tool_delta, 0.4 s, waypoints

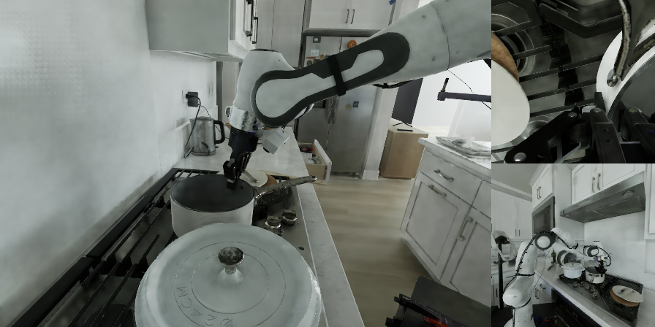R -25 295 611, -19 98 8, -38 0 -93, 7. Camera 425, 1 36 93, 100 -4 0

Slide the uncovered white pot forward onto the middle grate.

R499501498500500500498
